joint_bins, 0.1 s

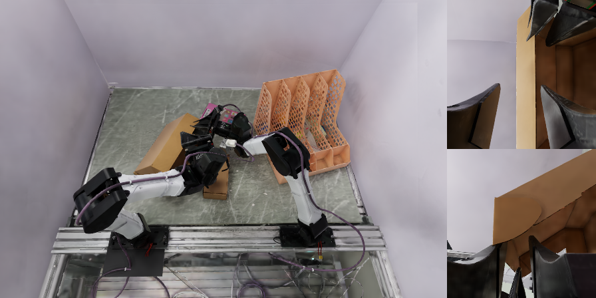R joints 35 133 75 67 -39 100, 384 127 174, 27 96 12, -2 14 -99, 30. L joints -58 83 44 13 -70 55, 299 139 210, 96 23 -16, -11 -20 -97, 56. Camera -186 43 943, 52 -4 -85, -1 -100 4

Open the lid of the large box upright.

125 125 123 130 125 128 84 128 123 123 134 133 136 157
